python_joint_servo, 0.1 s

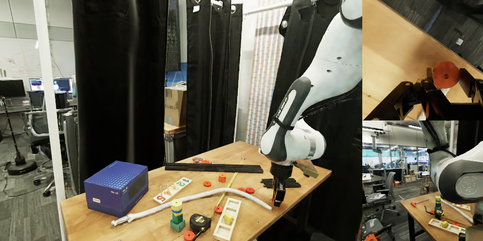R joints -38 12 1 -151 2 164 -65, 341 -261 38, 1 0 -100, -44 90 -1, 36. Camera 123 463 531, 69 -68 -25, -70 -71 -1
arm.servo_j([-0.671, 0.203, 0.017, -2.634, 0.029, 2.856, -1.129])
arm.gripper.move(0.036)

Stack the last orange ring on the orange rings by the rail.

arm.servo_j([-0.632, 0.203, 0.036, -2.484, 0.009, 2.698, -1.046])
arm.gripper.move(0.000)
